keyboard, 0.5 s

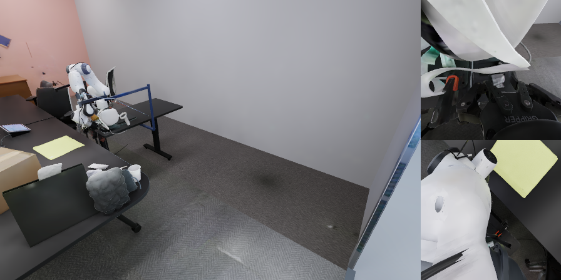R -1111 996 2056, 50 70 51, 71 -1 -70, 56. Camera 1024, 0 47 88, 100 0 0

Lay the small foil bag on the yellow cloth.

> d3 f10 w4 x1
